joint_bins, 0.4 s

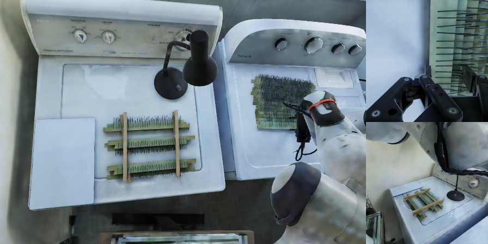R joints -24 40 -19 -99 33 142 23, 543 -446 20, 20 1 -98, 98 4 20, 47. Camera 278 222 875, 26 -20 -95, 2 -98 21

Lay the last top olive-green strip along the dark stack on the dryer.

128 128 128 128 128 128 128 37
